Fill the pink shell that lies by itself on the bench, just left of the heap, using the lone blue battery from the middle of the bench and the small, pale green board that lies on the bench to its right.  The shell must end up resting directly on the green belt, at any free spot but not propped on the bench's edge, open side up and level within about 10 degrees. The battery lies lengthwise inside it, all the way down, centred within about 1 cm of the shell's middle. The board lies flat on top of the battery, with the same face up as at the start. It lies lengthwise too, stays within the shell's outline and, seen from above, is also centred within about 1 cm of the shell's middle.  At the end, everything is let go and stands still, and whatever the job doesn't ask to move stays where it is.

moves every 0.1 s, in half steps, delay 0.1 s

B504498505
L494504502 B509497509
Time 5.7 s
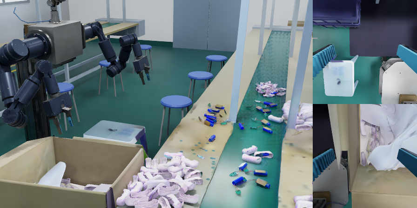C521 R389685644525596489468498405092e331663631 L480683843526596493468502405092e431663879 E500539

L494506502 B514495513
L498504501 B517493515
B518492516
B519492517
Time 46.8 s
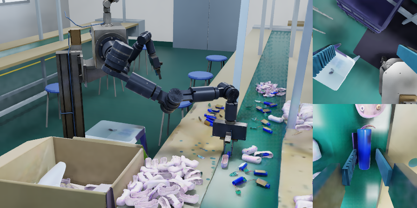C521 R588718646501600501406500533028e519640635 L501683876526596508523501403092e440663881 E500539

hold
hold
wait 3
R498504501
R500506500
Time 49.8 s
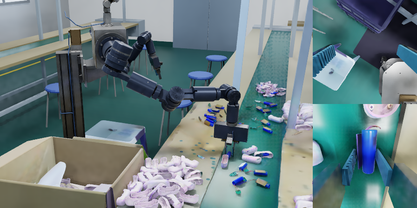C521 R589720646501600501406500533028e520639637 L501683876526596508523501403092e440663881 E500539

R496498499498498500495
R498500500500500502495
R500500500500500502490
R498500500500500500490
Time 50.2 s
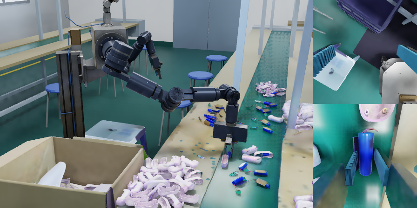C521 R588720645500600500406500533024e520639636 L501683876526596508523501403092e440663881 E500539

R500500500500500500490
R500500498500500500495
R500500500500500500495
R498490500500500500495
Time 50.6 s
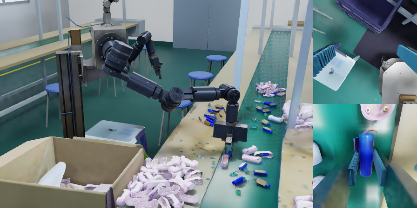C521 R589720645500600500406500533020e520639636 L501683876526596508523501403092e440663881 E500539

R500476500500500500505
R498474500
R498480500
R500478500
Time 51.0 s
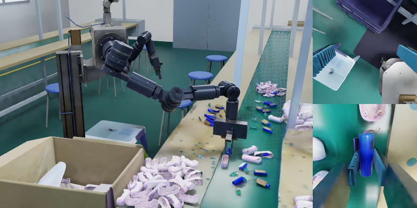C521 R588716646500600500405500532020e520639635 L501683876526596508523501403092e440663881 E500539

R500474500
R500472500
R498478500
R500490498
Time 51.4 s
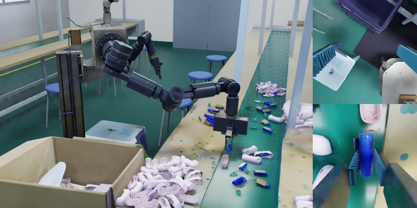C521 R588711646500600500405500532020e520638634 L501683876526596508523501403092e440663881 E500539

hold
hold
hold
hold
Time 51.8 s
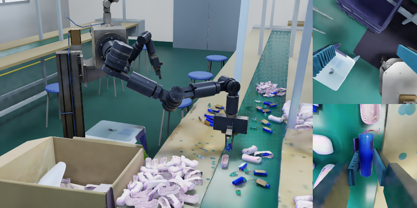C521 R588710645500600500405500533020e520638632 L501683876526596508523501403092e440663881 E500539

R489502477502498500500e489508477
R467502422502492500500e466520434
R450498381500488500500e450522406
R456498399498492500500e457514424
R482498457e479506468
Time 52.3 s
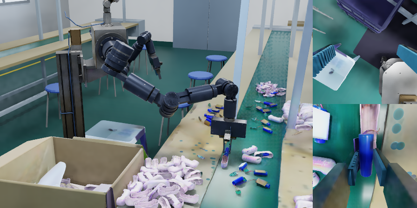C521 R583709632501600501404500527020e515640622 L501683877526596508524501403092e440663881 E500539

R494500490
hold
hold
hold
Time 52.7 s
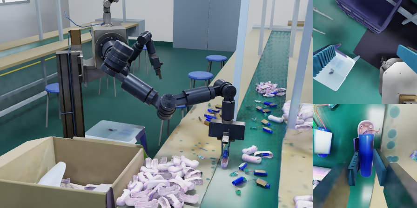C521 R580709625501600500404501527020e511641617 L502683876526596508523501403092e441663881 E500539

hold
R500514500500502500500e499504504
R500540502500506500500e496512507
R497544503e496512509
R498524501e499506506
R500506502
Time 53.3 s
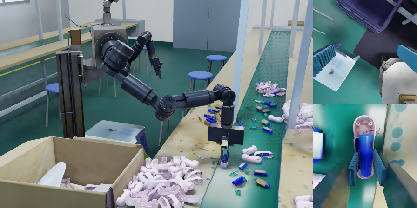C521 R580715626501600501404501529020e510643618 L502683876526596508523501403092e441663881 E500539

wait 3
R500500498e502498500
R502500499e503498503
R504500499e505496503
Re503498503
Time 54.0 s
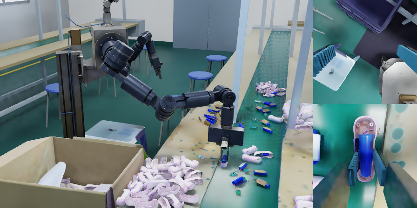C521 R579716625501600501404500529020e510643618 L502683876526596508523501403092e441663881 E500539

hold
hold
hold
hold
R500500500500500500514
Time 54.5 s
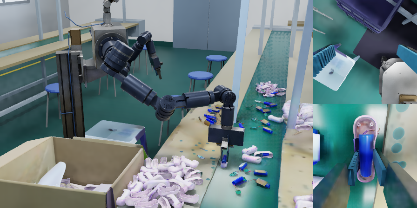C521 R579716625501600501404500529020e511643619 L501683876526596508523501403092e441663881 E500539

hold
R500500500500500500494
R500500500500500500490
hold
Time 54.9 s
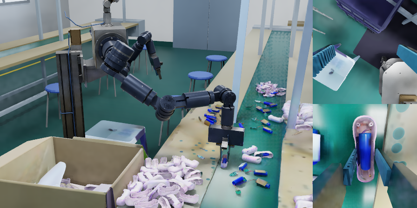C521 R580716625501600501404500529025e511643619 L501683876526596508523501403092e441663881 E500539

hold
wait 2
R500488500500500500508
R500476500500500500508
R500472498
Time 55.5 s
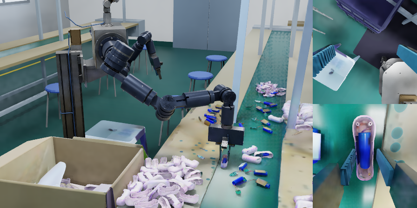C521 R579715626500600501404500529030e511643619 L501683876526596508523501403092e441663881 E500539

R500482498
R500482500
R500476502
R502472500
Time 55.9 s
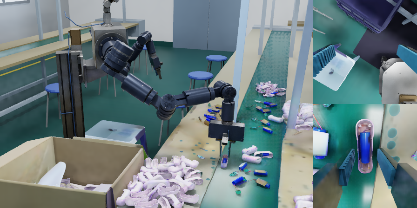C521 R579710625500600500404500528032e511642618 L501683876526596508523501403092e441663881 E500539

R500482500
R500494500
hold
hold
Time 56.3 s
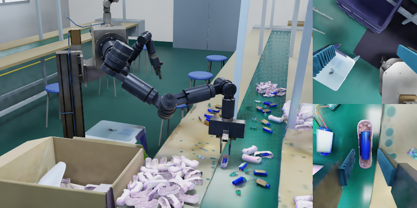C521 R580706626501600500404501528032e512641617 L501683876526596508523501403092e441663881 E500539

hold
R498502501500494500500e499502498
R486506507500478500500e488508491
R472510516499456498500e474518480
R455514524499438498500e463524473
R439518531498426500500e456524467
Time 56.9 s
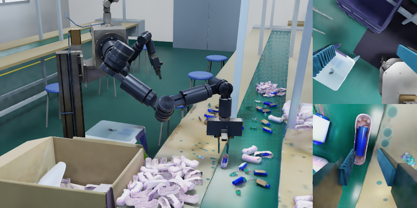C521 R578706628502600501401502511032e509642615 L501683876526596508523501403092e441663881 E500539

R428518534498422501500e454520467
R423516537500424502500e456518469
R420516533499432504500e458514470
R434512526499448504500e468508478
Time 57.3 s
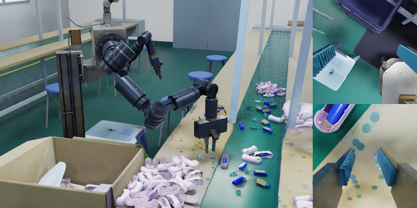C521 R561710637502600501414502448032e499647608 L501683876526596508523501403092e441663881 E500539

R459506515501470502500e480504487
R482504506500488502500e491502494
R496502499
hold
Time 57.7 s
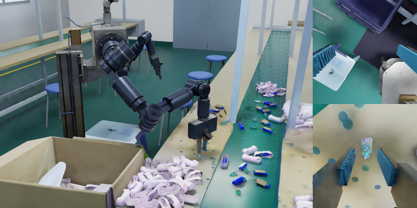C521 R554711639500600501426501432032e495648605 L501683876526596508523501403092e441663881 E500539

hold
hold
R500516502e494506499
R496546501e485514501
R494552501502498500500e484514500
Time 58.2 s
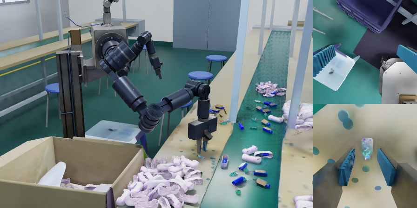C521 R553714639500600501426501432032e495648605 L501683876526596508523501403092e441663881 E500539

R496526499e490508500
R498506500
hold
hold
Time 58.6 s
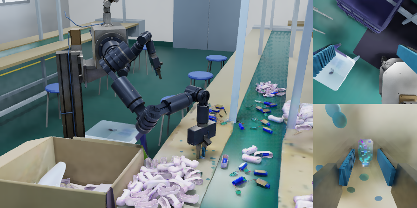C521 R553719639500600501427501431032e493650605 L501683876526596508523501403092e441663881 E500539

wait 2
R500502500
hold
R500502500
R500502500500500500495
R500502500500500500495
R500502500500500500490
R500500500500500500490
R500500500500500500490
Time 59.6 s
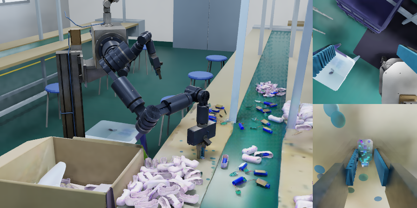C521 R552719639500600501427500432022e493650605 L501683876526596508523501403092e441663881 E500539

R500502500500500500490
R500500500500500500490
R502500500500500498495
R502502500500500500495
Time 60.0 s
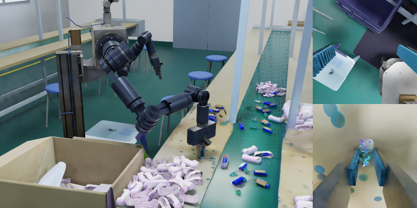C521 R552719639500600501427501432019e493650605 L501683876526596508523501403092e441663881 E500539

R500490500500500500495
R500476500500500500505
R500472500
R500474498
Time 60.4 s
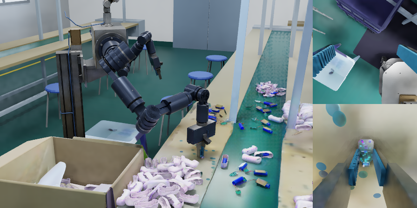C521 R552717639500600501427500431019e493650605 L501683876526596508523501403092e441663881 E500539

R500474500
R502472500
R502472499
R500474498
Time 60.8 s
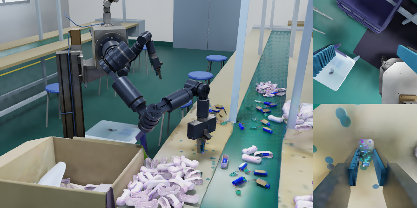C521 R552711639500600501427500431019e495648605 L501683876526596508523501403092e441663881 E500539

R500486500
hold
hold
hold
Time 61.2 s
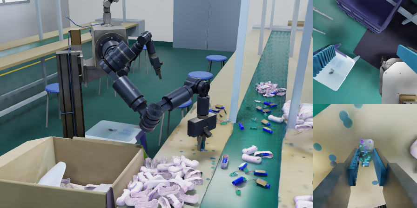C521 R553708639500600501427501431019e496647605 L501683876526596508523501403092e441663881 E500539

R507500497500508500500e503500503
R527502490500526500500e514496509
R552504479498546500500e527492517
R568504475500562498500e535486525
R577502469500574498500e543482528
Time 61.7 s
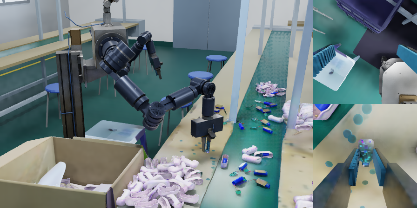C521 R560709636500600501412500453019e500646607 L501683876526596508523501403092e441663881 E500539

R576500464500578500500e546478531
R567498467500572500500e542476530
R554496470500564500500e537476525
R541496475500552500500e528480521
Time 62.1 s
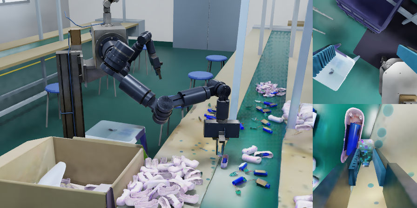C521 R575709628500600501400500508019e508641613 L501683876526596508523501403092e441663881 E500539

R524496485500528500500e516488512
R510498494500510500500e505496503
hold
hold
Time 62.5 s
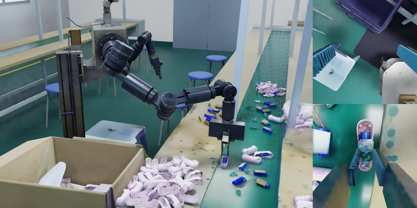C521 R580709625500600501404500527019e512639615 L501683876526596508523501403092e441663881 E500539

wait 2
R500514502e498506501
R500540502e495514505
R500542500e494514507
R498522500e495508503
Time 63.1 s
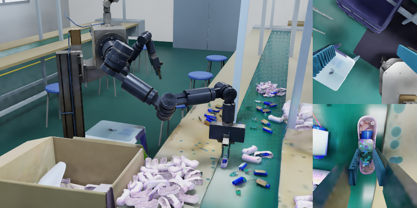C521 R580712626501600501404501528019e512640616 L501683876526596508523501403092e441663881 E500539

R500506500
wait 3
R498500500e497502497
R496500501e495502495
R496500501e495504495
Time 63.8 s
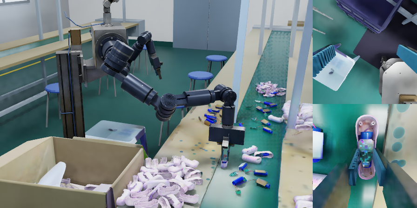C521 R580715626501600501404500528019e511641617 L501683876526596508523501403092e441663881 E500539

Re497502497
hold
hold
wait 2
R500500500500500500514
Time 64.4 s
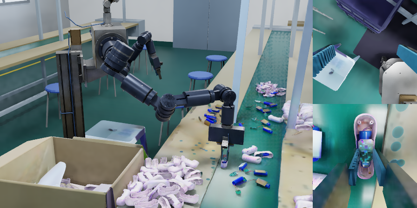C521 R580715626501600501404500527019e511641616 L501683876526596508523501403092e441663881 E500539

R500500500500500500507
hold
hold
hold
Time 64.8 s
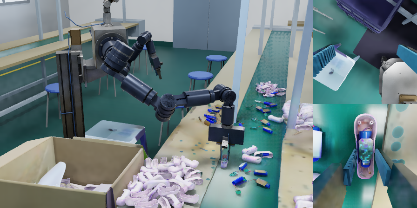C521 R580715626501600501404500527026e511641616 L501683876526596508523501403092e441663881 E500539

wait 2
R496490501
R493478503
R493474504
R495482503
